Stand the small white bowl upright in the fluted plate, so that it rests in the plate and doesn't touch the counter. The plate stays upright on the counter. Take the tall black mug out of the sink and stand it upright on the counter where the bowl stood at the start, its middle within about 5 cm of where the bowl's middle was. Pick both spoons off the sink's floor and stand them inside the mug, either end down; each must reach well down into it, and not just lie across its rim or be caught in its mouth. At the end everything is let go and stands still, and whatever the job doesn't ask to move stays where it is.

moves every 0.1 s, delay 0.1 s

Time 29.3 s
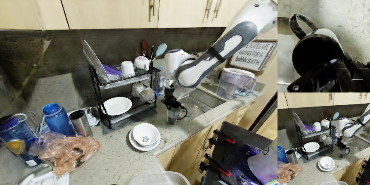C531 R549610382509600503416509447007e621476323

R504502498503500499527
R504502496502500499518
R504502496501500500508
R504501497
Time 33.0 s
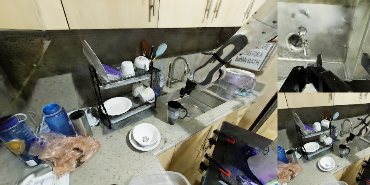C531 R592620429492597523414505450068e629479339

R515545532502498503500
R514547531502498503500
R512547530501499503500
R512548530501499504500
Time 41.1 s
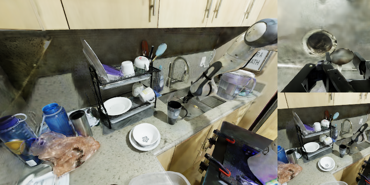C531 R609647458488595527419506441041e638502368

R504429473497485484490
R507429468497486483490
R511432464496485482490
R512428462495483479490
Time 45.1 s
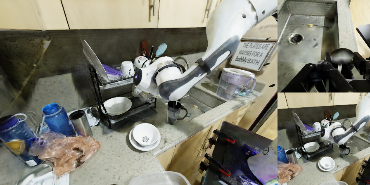C531 R563594387572556542552497415041e605484330

R495522508503499501490
R495518508503499501490
R495514509503498501490
R494512510503498501490
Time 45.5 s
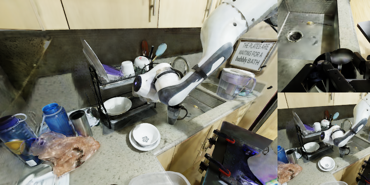C531 R562599386572556541552497415041e603485331

R495511510503498501490
R495511510503498501490
R495512509503499501490
R495509509503499501490
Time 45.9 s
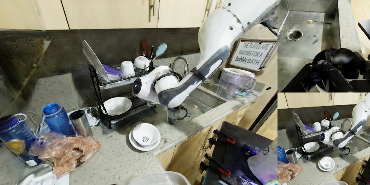C531 R562602386572555541552496415041e601486332

R495506509503498501514
R495504510503498502512
R495502510503498502512
R496502509503498502506
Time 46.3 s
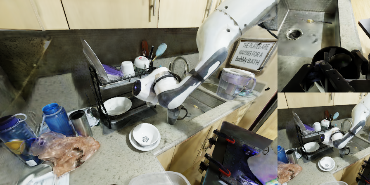C531 R562602386572556541552496415054e601487333

R496502509503498501500
R498502507503499501500
R499502504
R499502502
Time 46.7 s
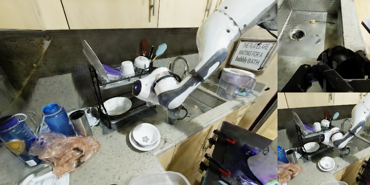C531 R561603389571555544553499415053e601487333

hold
hold
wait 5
R491489494
R483479489
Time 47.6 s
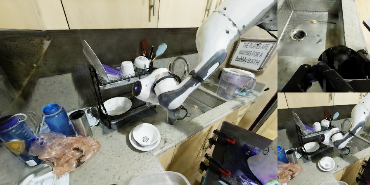C531 R560602389570555545553501415053e600487333

R486470487500504502480
R493465485500509503480
R514473492500515506483
R533482499501520509493
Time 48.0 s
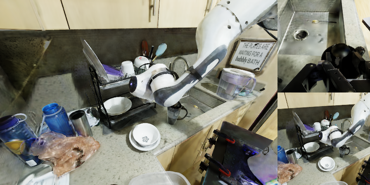C531 R557596387571558541547504412033e602486332

R547490506501523510500
R555496509501524511500
R556500509501523512500
R556501506502523513500
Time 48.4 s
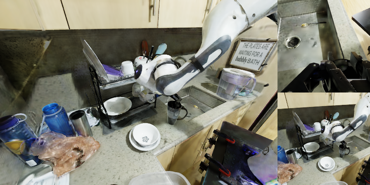C531 R570595392573564526525510404033e608482331

R554501504503522513500
R554500503503522514500
R553499502503522514500
R553499502503523514500
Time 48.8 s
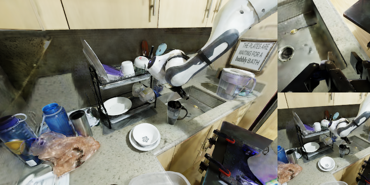C531 R584596397569572513502515401033e616479330

R552500503503523513500
R551501503503523513500
R549503503503522513500
R548504504503522513500
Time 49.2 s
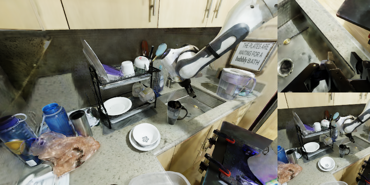C531 R596597401563578502481517403033e623476328

R546507505503521513500
R545508507503520513500
R543512509502519512500
R541514510502519511500
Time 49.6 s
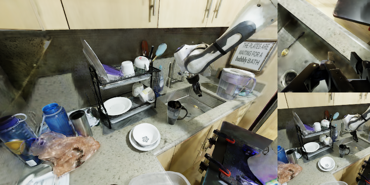C531 R612600408552585492458517411033e628475328

R538516511502518511500
R534520513501516510500
R531523516501514509500
R529526518500513509500
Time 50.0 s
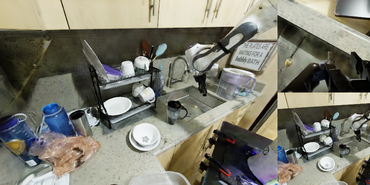C531 R622603413544589488444516419033e631476330

R526530520500512508500
R525532524499510508500
R523532526499509507500
R521533528499508507500
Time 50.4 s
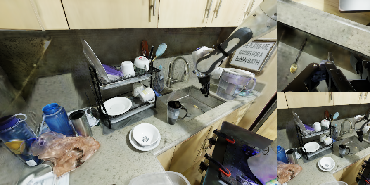C531 R632613421536592485433514427033e632479339

R520534530499507507500
R519535530499506506500
R519535531499506506500
R519536531499506506500
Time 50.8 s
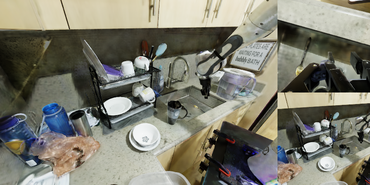C531 R637621428532593484428513432033e632484347

R519535531499506507500
R520535532499506507500
R520536532499506507500
R520535532499506506500
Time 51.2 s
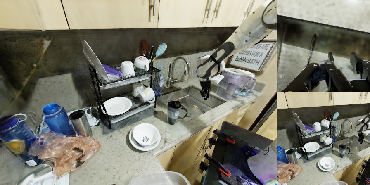C531 R644630437527595482423510437033e633491357

R520536533499506506500
R519536533499506507500
R519536534500506507500
R519537534500506507500
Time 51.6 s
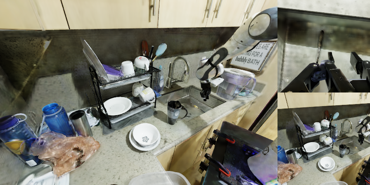C531 R651641446522596481418508444033e636501368

R518538534500506507500
R516539533500506507500
R510543531500505507500
R505544529500505507500
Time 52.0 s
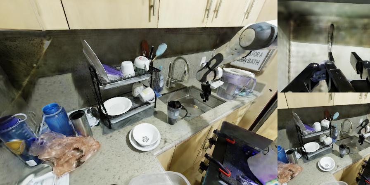C531 R657651455518596481414506450033e638512375

R500543526500504507500
R498535521500503507500
R495530517500503507500
R494525514500502506500
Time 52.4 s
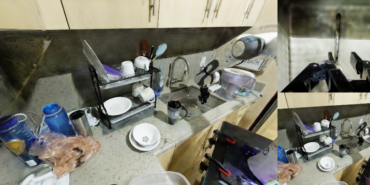C531 R658661460516597481412505452033e640521380

R493521511500502506500
R493518509500502506500
R494515507500502506500
R495513506500502506500
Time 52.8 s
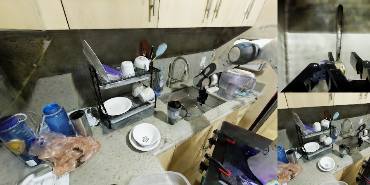C531 R657666462515597481412504453033e640527382

R495512505500502505500
R495511505500502505500
R494512504500502505500
R495509503500502505500
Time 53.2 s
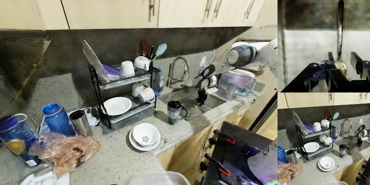C531 R657669463514597481412504453033e640529383

R495507502499502505500
R496504502500502505500
R496502501500502505500
R496502500499502505500
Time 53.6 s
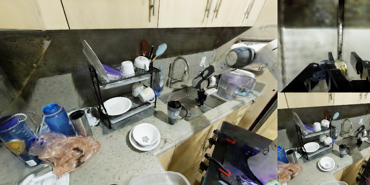C531 R656670464514597481411504454033e641531384

R497501500499502505500
R498501500499501504500
R499501499499500503500
hold
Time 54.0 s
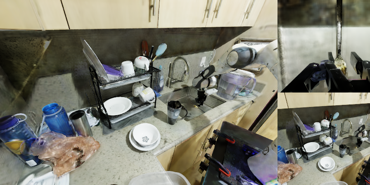C531 R656670464510598481410500455033e642531384

R498500498
R498499499
hold
hold
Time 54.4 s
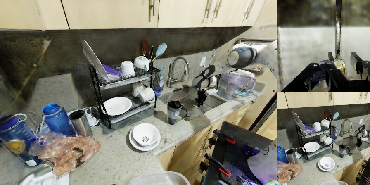C531 R655670464509598480411499455033e642532384

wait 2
R502515497
R503529494
R503535494
R503533498
R503526502
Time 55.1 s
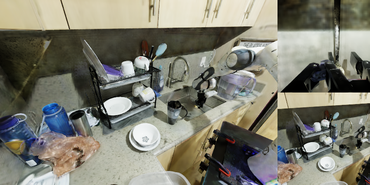C531 R655678460509597478411498455033e642535385

R504515505
R504507507
R504503507
R504501506
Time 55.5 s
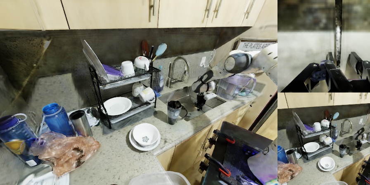C531 R655681461509597478411498454033e642538385

R504502505502500499467
R504502504502500499467
R503503503502500499470
R502502502502500500480
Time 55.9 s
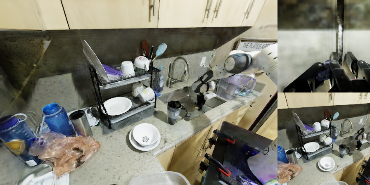C531 R656681462510597480411499454009e642539385

R501501501501500500489
R500501499500500500492
R500484499500500500492
R499466499500500500492
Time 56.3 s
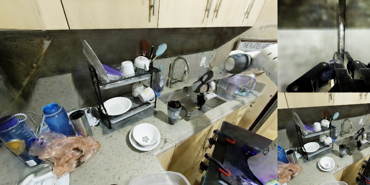C531 R656681462510598481411500454008e642537385

R499442498
R499420496
R499420490
R498427485497499500492
